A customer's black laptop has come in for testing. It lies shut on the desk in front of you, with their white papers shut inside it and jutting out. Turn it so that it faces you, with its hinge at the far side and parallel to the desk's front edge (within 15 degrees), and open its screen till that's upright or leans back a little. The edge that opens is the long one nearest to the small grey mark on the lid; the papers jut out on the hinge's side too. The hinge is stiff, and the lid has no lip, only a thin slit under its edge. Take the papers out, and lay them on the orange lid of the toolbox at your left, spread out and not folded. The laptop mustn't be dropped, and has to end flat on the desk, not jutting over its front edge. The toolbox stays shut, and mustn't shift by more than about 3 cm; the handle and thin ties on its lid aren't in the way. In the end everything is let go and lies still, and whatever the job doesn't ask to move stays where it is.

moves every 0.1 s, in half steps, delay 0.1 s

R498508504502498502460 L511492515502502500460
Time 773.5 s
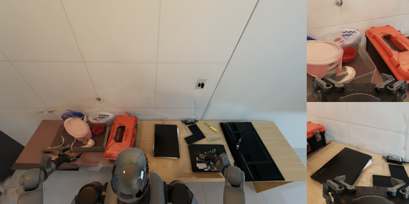C548 R595753364468557575592498540103e594726222 L372753359529558576593501464104e378726219

R495514506502496502460 L525484528504506500460
R491532515505492506460e514474505 L553466560510512499460e455472532
R484542523509486507460e523472512 L571452582514516497460e436462550
R488560521507486507460 L594452586512520499460
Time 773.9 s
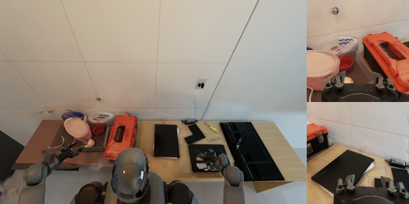C548 R592758368461552576589499546049e597725224 L381746371535552578591502458051e371724225

R488558523509486507460 L598450586512518499460
R486556525509486509466 L611448581510520497465e433468584
R484556525509486509480 L615450574508520495478e435452588
R486556527509486509494 L620458562506520495493
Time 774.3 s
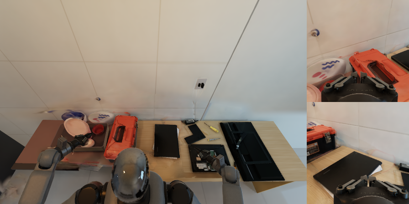C548 R589769373450544575583500555000e602726230 L402735388546545576584503447000e358718242

R486556527509486507500 L623460556506518497500
R488554529508486505500 L632466545504518498500
R487554531506486505500 L640472536500520498500
R487552535506486501500 L643482524496518498500e472452617
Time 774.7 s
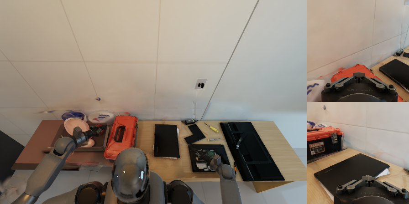C548 R585780379441537571577500564000e608729240 L429728398557542571577502436000e349711264

R487550537506484499500 L644490514496518500500
R487546539504484498500 L646506497492518505500
R492544543502486496500 L643516488489516507500
R490540545501486492500 L640532472487516511500
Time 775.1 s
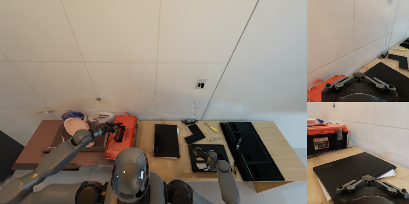C548 R582789386433535565569496573000e615731255 L459728400563547561570499428000e347701290

R488538547501486488500 L633542462485514515500
R488534551501486484500 L620562445484514521500
R491532553498486482500 L609574434484514527500
R491528553498486480500 L584594426483510532500e569426621
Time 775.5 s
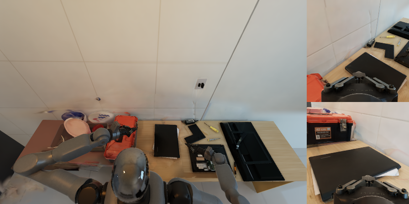C548 R579796395431542559561491579000e619730268 L481738392561561551564500423000e353692315

R491528553498486478500 L566606424485510535500e586416615
R490524545498486478500 L548618450490506527500
R490520541498486478500 L544630470492504519500
R491520531498488478500 L536644481489502513500e584514593
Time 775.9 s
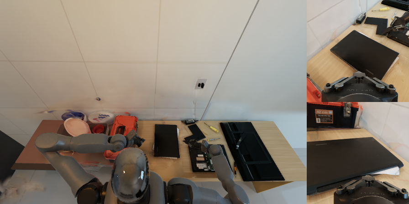C548 R577804405433556549548482586000e619733282 L495764379548577541559506420000e371683340

R490518527498488478500 L537642491491500509500e586526585
R490520521498488476500 L532644497493498509500
R490516519498490476500 L534644497493500509500
R487514515498490480500 L530630497493500509500
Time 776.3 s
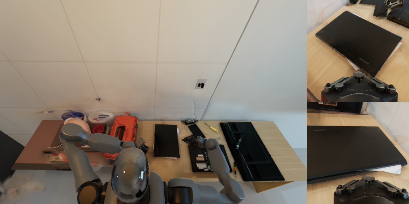C548 R576808409441569543538477589000e618736289 L503793378544582536558505419000e388691356

R487512513498490482500 L526614502495498506500
R491510509499494488500 L518578504
R491502507499496492500 L508550503496498504500
R494504503 L504522504
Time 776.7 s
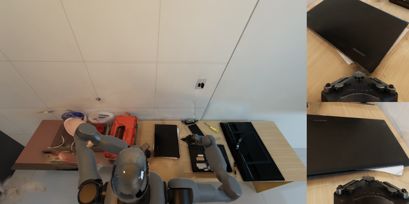C548 R575811411446575539531474591000e617738292 L508809378541585534558505419000e397701363

R494498501 L500508502
Le494508497
hold
hold
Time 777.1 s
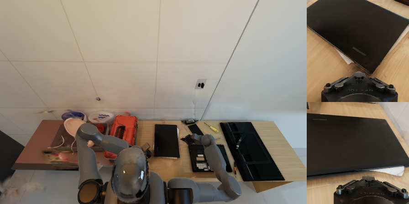C548 R574810411446575539531474592000e617738293 L508810378540585534558505419000e399703363

hold
hold
R498512496 L500510504
R495522492500500502500 L503522506
R488526495 L510528501
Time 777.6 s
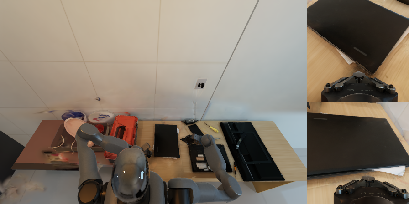C548 R574812410446575539531474592000e617739292 L508812379540585534559505419000e399704364

R484526499 L516526497
R482514502 L516516497
R486506501 L514508499
R488500503 L512502499
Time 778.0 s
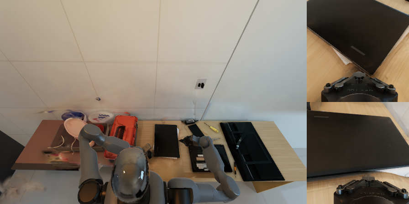C548 R571815410446574539531474592000e616741292 L510816379540585534558505419000e402707365

R490500505 L510500497
R489500507502498498500 L507498493500502498500
R489498511502498496500 L509498489
R485496513504498496500 L511498485
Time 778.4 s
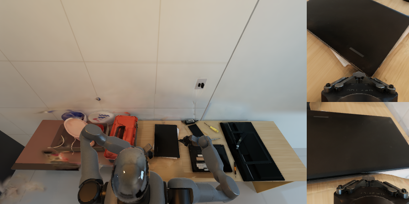C548 R570816410447575539530474592000e616741293 L511816379540585534558505419000e403707365

R483494516504496496500 L512498481500502498500
R479494516504494498500 L514498479
R475492516506494497500 L516498475500504496500
R471492517506496499500 L520498472500506496500
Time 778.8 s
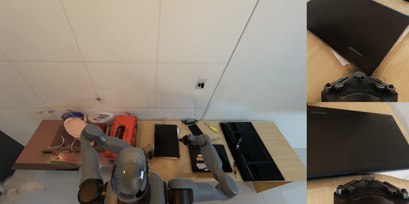C548 R570816412450578539527472592000e615742295 L511816378540585536559506419000e403708365

R467490517506494499500 L522498472498506496500e512496505
R464490519506494499500 L524496472497506494500e514496505
R462488519506494499500 L526494472497506494500
R457488518506492501500 L526492474497506494500
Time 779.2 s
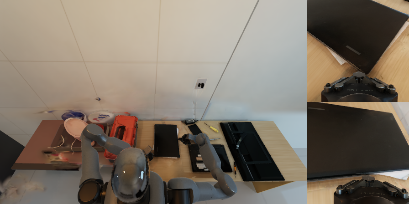C548 R570817415453579539524469592000e614743297 L512817376541584535558506419000e405707366

R455488516506492501500 L528492473499506494500
R455488516504492502500 L528492475499506494500
R453486516504492502500 L530492477499504494500
R451486516504492502500 L530490479499504494500
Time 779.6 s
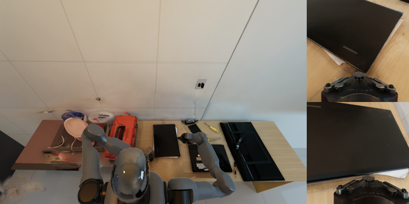C548 R568817418456580540521466592000e613744299 L514817373542584535556506418000e406708366

R455486512504492502500 L529490481499504494500
R453486514506490501500 L529488485499506494500
R451486514506490501500 L531488485499506494500
R451486514504490502500 L531488487501504494500
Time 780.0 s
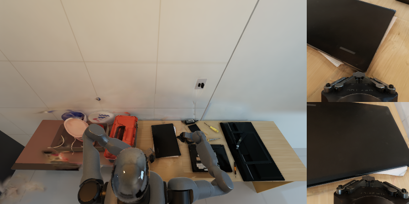C548 R566817420458581540517464592000e612746302 L515817371543584533555505417000e407709366

R451488512504492502500 L529488489501504494500
R453488512504492502500 L529488491501504494500
R453488512504490500500 L530486493501504494500
R451488512502490500500 L532486495501504494500
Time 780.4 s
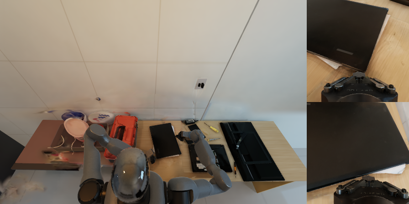C548 R564817422460582540514462592000e611747304 L517817369544584533554505416000e409710367

R451488512502492502500 L532486495501504492500
R453488512504492502500 L530486499503504492500
R455490510504492502500 L530486501503502494500
R455492510502490502500 L530488501503502494500
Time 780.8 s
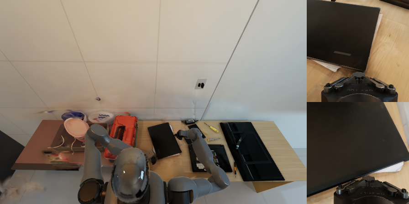C548 R561816425462583540510460591000e609748307 L520817368546583533552505415000e410710367

R451492510502490502500 L530486501501504494500
R500500500500500500500 L500500500500500500500
R500500500500500500500 L500500500
R500500496
